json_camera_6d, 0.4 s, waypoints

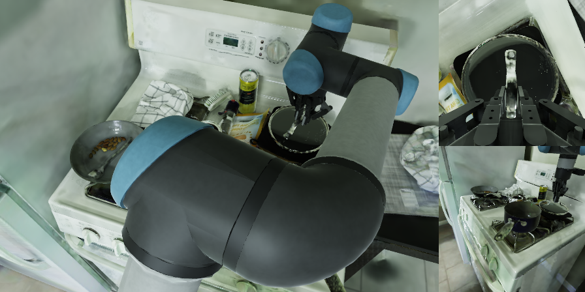R 222 -79 866, 0 60 80, 67 60 -45, 15. Camera 778, 0 -60 -80
{"arm": {"position": [0.222, -0.079, 0.866], "rotation": [0.746, -0.533, 0.399, 0.666, 0.598, -0.446], "gripper": 0.015}}

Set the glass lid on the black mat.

{"arm": {"position": [0.221, -0.069, 0.878], "rotation": [0.746, -0.532, 0.402, 0.666, 0.597, -0.447], "gripper": 0.000}}
